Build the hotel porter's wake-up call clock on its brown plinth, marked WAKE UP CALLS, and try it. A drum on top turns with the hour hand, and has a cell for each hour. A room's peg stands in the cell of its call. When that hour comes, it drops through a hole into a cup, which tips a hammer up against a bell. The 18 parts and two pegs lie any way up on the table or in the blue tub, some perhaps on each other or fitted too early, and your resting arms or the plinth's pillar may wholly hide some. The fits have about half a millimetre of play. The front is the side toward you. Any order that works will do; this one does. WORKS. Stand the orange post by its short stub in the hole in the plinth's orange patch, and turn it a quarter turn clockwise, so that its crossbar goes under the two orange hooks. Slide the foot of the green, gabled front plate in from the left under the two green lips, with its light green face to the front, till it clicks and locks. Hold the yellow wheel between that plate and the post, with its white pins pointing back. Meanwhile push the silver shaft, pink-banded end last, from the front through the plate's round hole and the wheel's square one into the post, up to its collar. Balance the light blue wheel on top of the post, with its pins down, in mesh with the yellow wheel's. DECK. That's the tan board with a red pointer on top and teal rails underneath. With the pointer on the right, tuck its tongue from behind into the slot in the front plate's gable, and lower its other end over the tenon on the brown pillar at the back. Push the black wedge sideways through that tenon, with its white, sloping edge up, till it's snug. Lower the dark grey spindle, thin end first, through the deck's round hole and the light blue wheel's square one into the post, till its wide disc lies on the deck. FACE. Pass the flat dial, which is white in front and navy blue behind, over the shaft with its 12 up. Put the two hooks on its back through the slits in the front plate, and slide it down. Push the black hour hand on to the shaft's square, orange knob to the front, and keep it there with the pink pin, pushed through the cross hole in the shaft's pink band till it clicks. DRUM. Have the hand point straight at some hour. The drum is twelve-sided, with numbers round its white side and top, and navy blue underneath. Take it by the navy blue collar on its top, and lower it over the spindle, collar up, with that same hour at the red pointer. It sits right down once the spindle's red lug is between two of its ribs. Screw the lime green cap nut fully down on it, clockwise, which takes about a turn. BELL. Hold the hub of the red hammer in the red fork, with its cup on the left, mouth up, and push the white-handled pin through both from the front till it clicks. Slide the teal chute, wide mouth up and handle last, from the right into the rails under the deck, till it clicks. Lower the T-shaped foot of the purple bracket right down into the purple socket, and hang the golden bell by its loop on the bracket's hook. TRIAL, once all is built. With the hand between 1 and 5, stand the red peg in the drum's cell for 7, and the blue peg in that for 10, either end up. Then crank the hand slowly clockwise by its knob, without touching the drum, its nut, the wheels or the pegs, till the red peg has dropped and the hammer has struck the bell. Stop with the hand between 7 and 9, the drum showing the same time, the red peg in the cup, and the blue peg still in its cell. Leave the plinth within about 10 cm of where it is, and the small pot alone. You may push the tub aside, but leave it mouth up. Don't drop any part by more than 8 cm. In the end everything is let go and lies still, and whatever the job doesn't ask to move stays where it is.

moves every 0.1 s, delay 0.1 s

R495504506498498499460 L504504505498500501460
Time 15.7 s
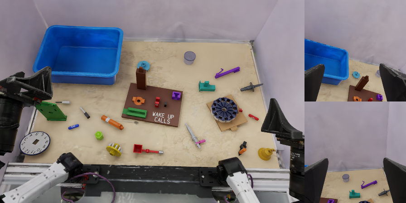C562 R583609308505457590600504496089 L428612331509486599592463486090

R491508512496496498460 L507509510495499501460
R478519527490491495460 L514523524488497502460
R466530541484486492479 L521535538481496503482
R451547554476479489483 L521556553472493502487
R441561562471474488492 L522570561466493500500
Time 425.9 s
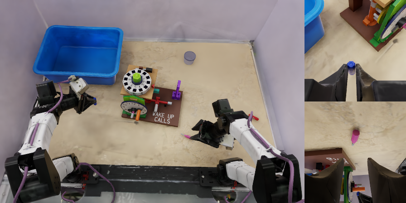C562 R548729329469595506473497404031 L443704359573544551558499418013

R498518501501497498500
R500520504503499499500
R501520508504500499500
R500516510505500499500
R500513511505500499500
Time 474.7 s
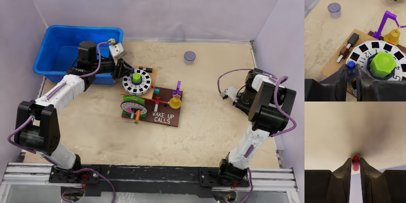C562 R620739360514599492552500585013 L483686384589533531534499406013

R481469506506504503490 L500500500500500500511
R471455518513507503490 L500500499
R454441534524510505490 L496499497
R442434544532513508490 L492497496
R435432548536515512490 L487494494
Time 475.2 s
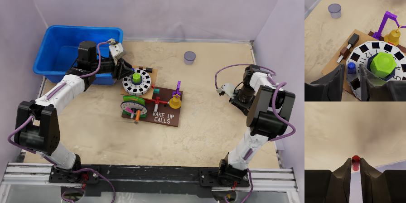C562 R610731361508600498554497584013 L483686385589532532534499406025

R433432548538515515490 L483490491498500499500
R433433550539514517490 L476486487497498498500
R433431552540513517490 L474482483497497496500
R431430554541509516490 L470482477495496495500
R430428554541507516490 L467484473493495493500
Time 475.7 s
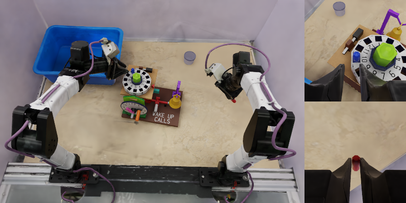C562 R585710372495594534565477573013 L476683384588532535537499407025

R428427550541504516490 L465491468493495494500
R427425547541503516490 L463497464494496495500
R427423541541503517490 L465505462498497497500
R427420536540504518490 L467510462502499499500
R428419529538505521490 L473516466503499501500
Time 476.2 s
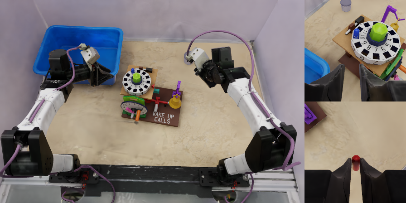C562 R556693383480575563566463565013 L461681375586528543546495411025

R428416525537507524490 L478517470504500502500
R426416518534508529490 L485516475503500502500
R425415514532509533490 L489515478
R423416507528510538490 L493511482
R421416504525510543490 L495508486500501500500
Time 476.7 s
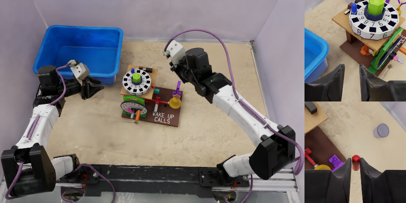C562 R530679385467553578571459558013 L453688367583528548550501413025

R425423501520510545490 L498504489
R430429501516510546490 L500502491
R440436500512510545490 L501500493
R446438499510510544490 L501500494
R451444498508509541490 L501501494498501499500
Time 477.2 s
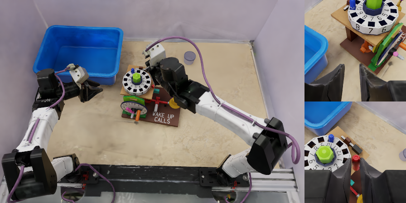C562 R502670380456532584583478552013 L451689365583528548550503413025

R453449497506508539490 L501501494498501499500
R458458497505508534490 L501501494
R462465497504508530490 L500501495
R469471498504508524490 L500501497
R473476500505508519490
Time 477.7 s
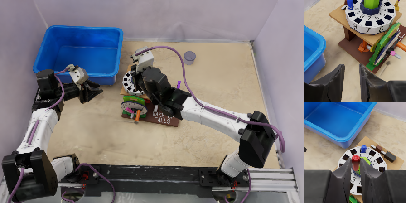C562 R485672375453523585587499549013 L451689364583528548549501413025

R479480502507508513490
R482484503508508508490
R486487504509508504490
R488488505510508500490
R491484507510507501490
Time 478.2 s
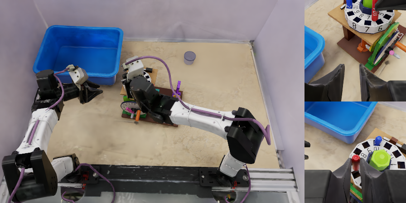C562 R478680371456526586589498546013 L451690363583529547549500413025

R492484508509506502490
R493484508507505504490
R494484508506504505490
R495484507505504505490
R495484507505504505490
